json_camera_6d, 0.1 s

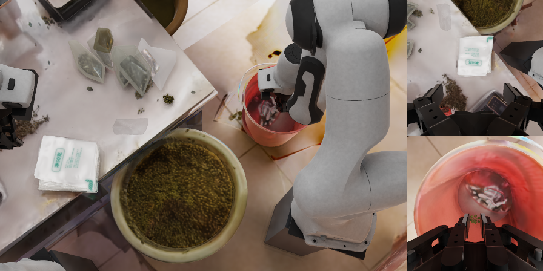R 246 -110 1475, 0 32 95, -5 -95 32, 17. L -382 -28 944, 2 33 94, -4 94 -33, 85. Camera 1648, 0 -32 -95
{"right": {"position": [0.246, -0.110, 1.475], "rotation": [-0.999, 0.044, -0.012, -0.045, -0.947, 0.318], "gripper": 0.017}, "left": {"position": [-0.382, -0.028, 0.944], "rotation": [0.999, 0.031, -0.031, -0.039, 0.943, -0.330], "gripper": 0.085}}

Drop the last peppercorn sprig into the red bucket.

{"right": {"position": [0.245, -0.110, 1.472], "rotation": [-0.999, 0.045, -0.012, -0.047, -0.947, 0.318], "gripper": 0.029}, "left": {"position": [-0.382, -0.028, 0.944], "rotation": [0.999, 0.031, -0.030, -0.039, 0.943, -0.331], "gripper": 0.085}}
